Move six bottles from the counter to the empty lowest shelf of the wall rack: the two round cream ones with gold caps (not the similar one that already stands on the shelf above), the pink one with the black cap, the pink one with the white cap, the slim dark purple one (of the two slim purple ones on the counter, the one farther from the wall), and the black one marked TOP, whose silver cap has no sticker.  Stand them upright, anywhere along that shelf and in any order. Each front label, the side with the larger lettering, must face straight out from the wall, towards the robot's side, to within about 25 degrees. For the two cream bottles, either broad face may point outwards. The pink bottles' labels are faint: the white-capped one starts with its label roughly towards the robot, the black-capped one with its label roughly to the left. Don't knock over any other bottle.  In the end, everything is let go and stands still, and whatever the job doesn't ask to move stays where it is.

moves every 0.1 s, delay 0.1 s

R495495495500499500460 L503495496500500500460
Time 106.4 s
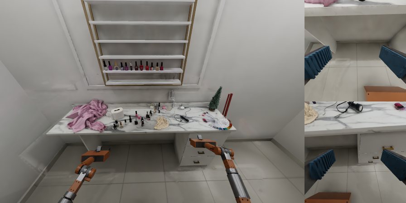C533 R597693388499567574600502499088e602655255 L398702370497565576600502503088e397657235 E500534

R491490490500498499460 L508494490500501500460
R483483483501498499460 L512489485500502500460
R478479477501497500468 L514484481500503499468
R476478476501497500480 L515482481500503499481
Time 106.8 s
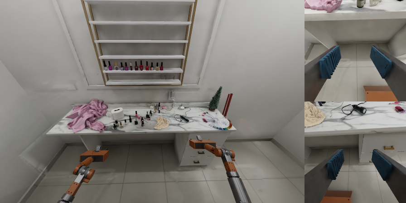C533 R591688383497567575600503501047e600656251 L400696367498564577600502502048e397657232 E500534

R476478475501497499493 L515483479500502500493
R476477476501496499500 L516482480500502500500
R476478476501496499500 L516483480500503499500
R476478476502497499500 L515482481500503499500
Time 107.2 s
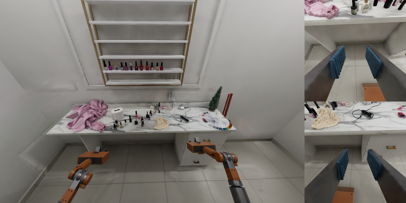C533 R582680373494566575600503506035e597657244 L405688360500564577600501499036e398657226 E500534

R476476476502497500500 L514481480
R476477475501497500500 L515482481500502500500
R476478476501497499500 L516483481500503500500
R475477476501496499500 L515481481500503499500
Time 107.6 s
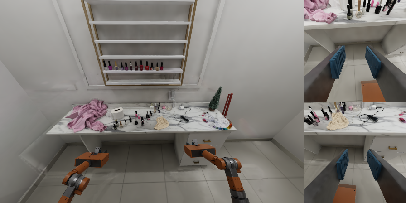C533 R572670362491564576600503510035e592658237 L410678353502563578600501496036e399657221 E500534

R475478476501496499500 L515482481500503499500
R476478476501497499500 L515482481
R474478475501497500500 L516481480500502500500
R474477475502496500500 L516481481501503499500
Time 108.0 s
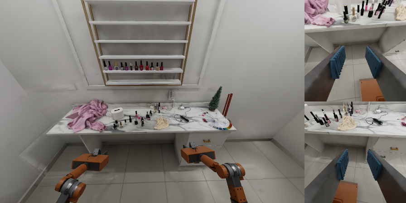C533 R559659350488563576599502515035e586658231 L416668344505562578600501493036e403657217 E500534

R476478475501496499500 L515482481501503499500
R476477476501497499500 L515481481
R475477477502497500500 L516481482500503499500
R480482481501497500500 L514485486e505500497
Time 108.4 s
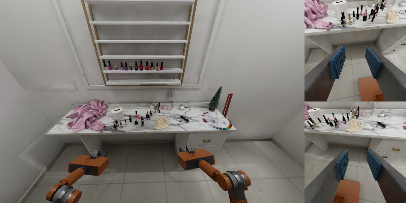C533 R549650339484562577598502519035e579657228 L422658337508561579599500489036e407656214 E500534

R486488486 L510490489
R492493493 L506496493
R498499499 L504501497
L502503498
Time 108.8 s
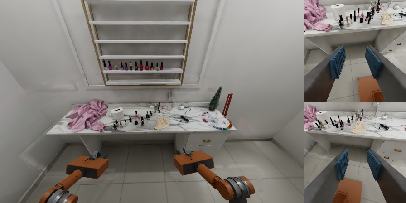C533 R543645334483562577598502521035e574656226 L425654334510561579599500488036e409656213 E500534

L502502499
L502502499
L502502499
hold
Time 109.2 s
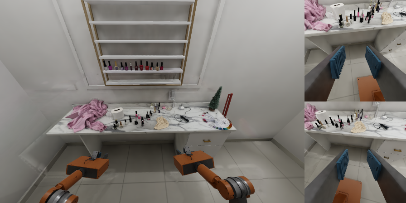C533 R543645334483562577598502521035e574656226 L425654333510561579599500488036e409656213 E500534

hold
B505501500
B510502500
B515503500
B518503500
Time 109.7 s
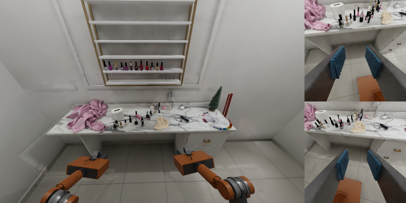C533 R543645334483562577598501521035e574656226 L425655334510561579599500488036e409656213 E500534

B519504500
B519504500
B519504500
B519504500
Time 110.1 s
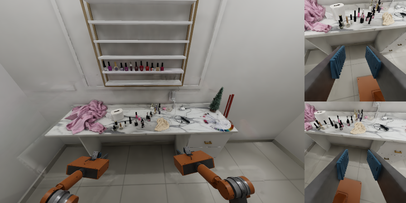C533 R546646334483562577598501521035e577657226 L427655333509561579599500488036e412657212 E500534

B519504500
B519504500
B519504500
B519505500
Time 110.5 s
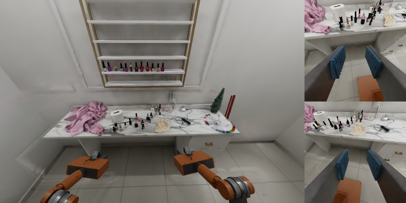C533 R545649337482562577598501521035e576660230 L427659336509561579599500488036e412660216 E500534

B519505500
B519505500
B519504500
B519504500
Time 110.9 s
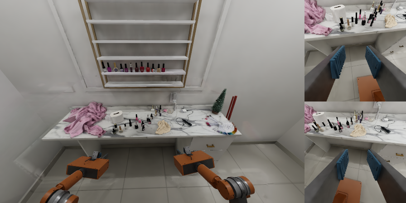C533 R544647335482562577598501521035e575658227 L426656334509561579599500488036e411658213 E500534

B519504500
B519504500
B519504500
B518504500
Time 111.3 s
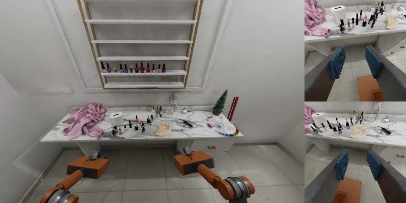C533 R538647332483562577598501521035e569658225 L420656331509561579599500488036e405657211 E500534

B518504500
B518504500
B519504500
B519505500
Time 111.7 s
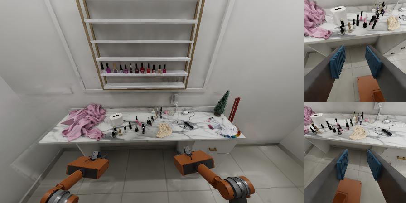C533 R541646334483562577598501520035e571657226 L423655334510561578599500487036e406657213 E500534

B519505500
B519505500
B519504500
B519504500
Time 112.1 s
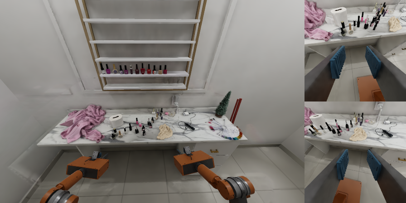C533 R541646335483562577598501521035e572657227 L423655334510561579599500488036e408656214 E500534

B519504500
B519504500
B519504500
B519504500
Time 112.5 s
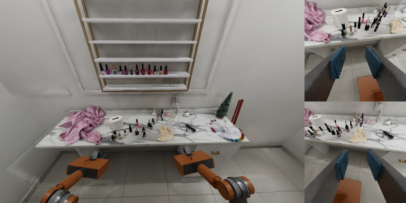C533 R543644335483562577598501520035e574655227 L425654335510561578599500488036e409655214 E500534

B519504500
B519504500
B519505500
B519505500
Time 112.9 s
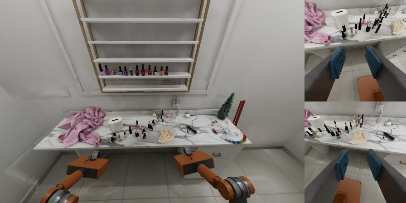C533 R544647335482562577598501522035e576658228 L425656333509561579599500489036e411658213 E500534

B519505500
B519504500
B519504500
B518504500
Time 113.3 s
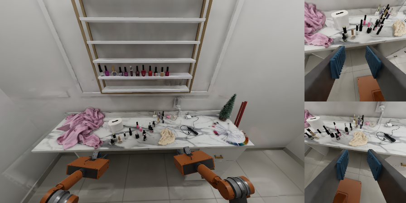C533 R542643334483562577598501521035e572654226 L424652333510561578599500488036e408654213 E500534

B518504500
B518504500
B519504500
B519504500
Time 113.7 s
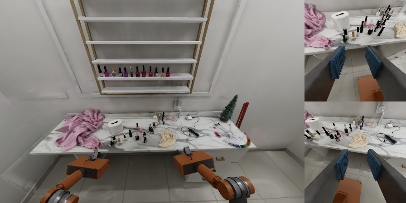C533 R545646337482562577598501522035e577657229 L427656335509561579599500489036e412657215 E500534

B519504500
B519505500
B519505500
B519505500
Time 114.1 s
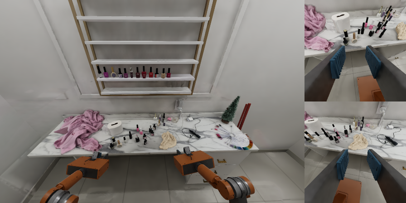C534 R544643334482562577598501522035e576654227 L426653333509561579599500489036e411654212 E500534

B519504500
B519504500
B519504500
B519504500
